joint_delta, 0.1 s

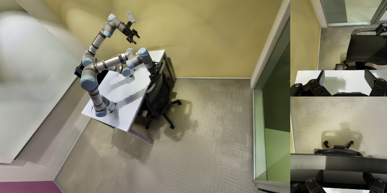R joints -49 -118 -72 -80 90 39, 610 62 197, -1 0 -100, 2 -100 0, 87. L joints -44 -53 -110 -85 70 42, 373 344 425, 49 2 -87, 1 -100 -1, 87. Camera 1159 -544 970, -56 37 -74, 82 38 -42

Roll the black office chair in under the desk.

R512521470511499513501 L500500500500500500501
